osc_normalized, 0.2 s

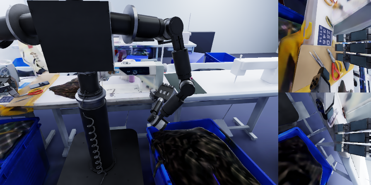R 165 -448 1, 34 4 -94, -32 94 -8, 33, tips -111 -66 130, -103 -104 127, -79 -123 128, -56 -141 123. L 252 620 63, 23 -2 -97, 73 66 16, 48, tips -111 63 133, -113 118 134, -88 136 133, -66 157 126. Camera -812 -185 621, 87 -10 -49, -11 -99 0

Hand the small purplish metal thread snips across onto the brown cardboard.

[0.002, 0.000, -0.013, 0.000, 0.000, 0.000, 0.43, 0.000, 0.000, 0.000, -0.003, -0.001, -0.014, 0.000, 0.000, 0.000, 0.000, 0.000, 0.000, 0.000, 0.000, 0.000, 0.000, 0.000, 0.000, 0.17, 0.000, 0.000, 0.000, 0.000, 0.000, 0.000, 0.000, 0.000, 0.000, 0.000, 0.000, 0.000]
